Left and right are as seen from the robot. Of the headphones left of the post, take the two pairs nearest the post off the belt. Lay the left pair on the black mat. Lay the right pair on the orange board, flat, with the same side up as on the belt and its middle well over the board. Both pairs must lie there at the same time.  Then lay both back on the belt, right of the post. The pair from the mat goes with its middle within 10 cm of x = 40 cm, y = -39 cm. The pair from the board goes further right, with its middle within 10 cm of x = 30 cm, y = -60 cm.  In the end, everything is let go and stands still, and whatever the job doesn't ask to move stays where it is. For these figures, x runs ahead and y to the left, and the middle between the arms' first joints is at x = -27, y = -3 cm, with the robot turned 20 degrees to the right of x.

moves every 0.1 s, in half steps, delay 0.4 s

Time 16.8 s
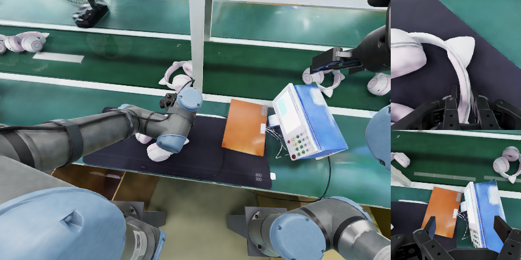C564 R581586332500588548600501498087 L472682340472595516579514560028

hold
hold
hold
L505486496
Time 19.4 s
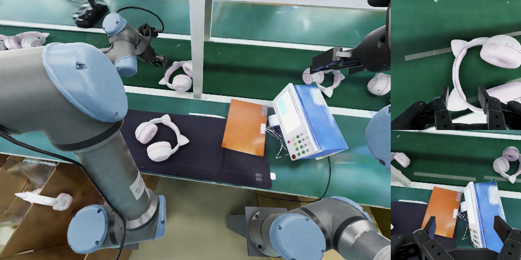C564 R581586332500588548600501498087 L454664421533589532589482459048

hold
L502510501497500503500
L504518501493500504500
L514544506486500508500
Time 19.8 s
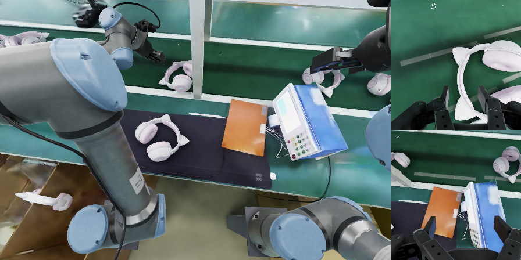C564 R581586332500588548600501498087 L453664426537588530586480454048

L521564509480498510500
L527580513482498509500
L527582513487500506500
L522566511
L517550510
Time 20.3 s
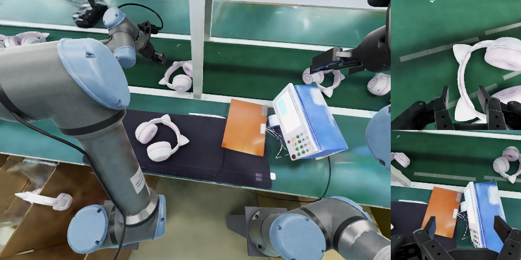C564 R581586332500588548600501498087 L455668426534591525587480455048

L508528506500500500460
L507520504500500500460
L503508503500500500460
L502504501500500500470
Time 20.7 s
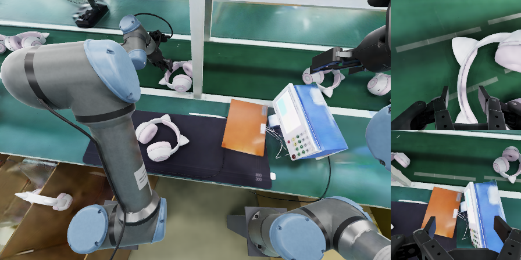C564 R581586332500588548600501498087 L459682428531594518588479456048

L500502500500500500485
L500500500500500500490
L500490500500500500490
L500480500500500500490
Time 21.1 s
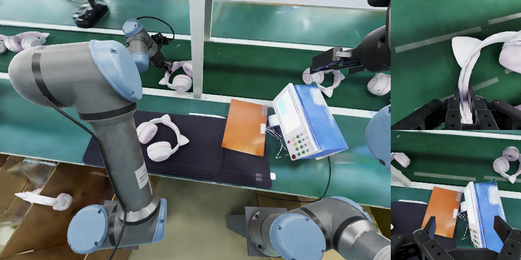C564 R581586332500588548600501498087 L460685429531594518588479456012

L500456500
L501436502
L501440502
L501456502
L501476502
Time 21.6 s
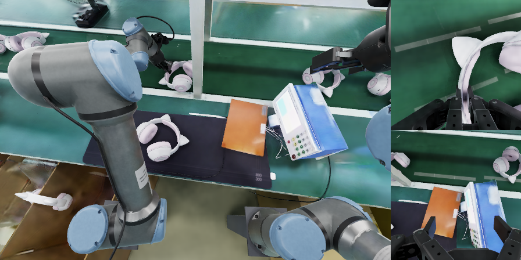C564 R581586332500588548600501498087 L460684429531594517588479457010

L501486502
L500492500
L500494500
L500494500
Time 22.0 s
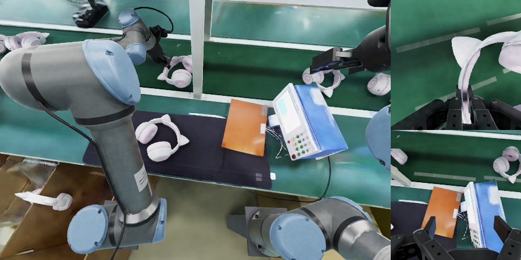C564 R581586332500588548600501498087 L460675429531594517588479457010

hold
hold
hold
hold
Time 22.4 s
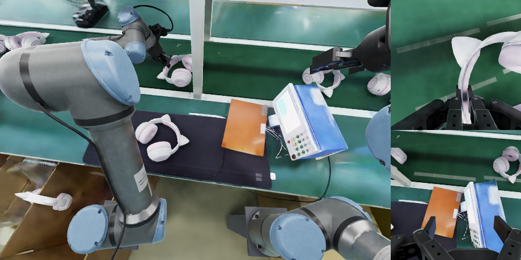C564 R581586332500588548600501498087 L460674429531594518588479456010

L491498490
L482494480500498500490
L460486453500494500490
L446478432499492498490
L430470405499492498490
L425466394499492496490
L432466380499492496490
